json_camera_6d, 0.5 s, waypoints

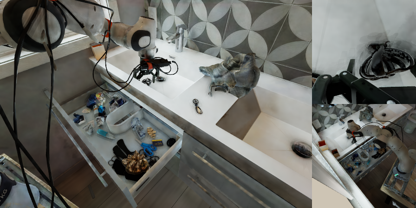R -57 -119 894, -5 77 63, -92 21 -34, 82. Camera 434, -5 -73 -69
{"arm": {"position": [-0.057, -0.119, 0.894], "rotation": [0.395, 0.599, -0.696, -0.917, 0.213, -0.337], "gripper": 0.082}}

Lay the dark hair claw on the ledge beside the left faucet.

{"arm": {"position": [-0.058, -0.118, 0.893], "rotation": [0.395, 0.597, -0.698, -0.917, 0.209, -0.340], "gripper": 0.033}}
